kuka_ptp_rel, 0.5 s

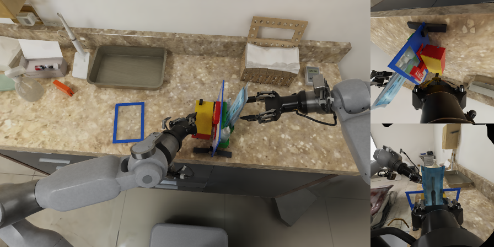R joints -105 -46 68 68 98 -2 -79, 545 -127 181, 4 89 -45, 100 -4 0, 56. L joints -62 -42 67 -121 25 -3 55, 542 17 141, 79 -37 -50, 19 91 -37, 0. Camera 176 24 821, 43 3 -90, 8 -100 0

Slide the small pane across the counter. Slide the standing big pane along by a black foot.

R: PTP_REL {A1 -1.20, A2 0.87, A3 0.87, A4 1.03, A5 -1.20, A6 0.53, A7 1.07}
R: GRIP(14.4)
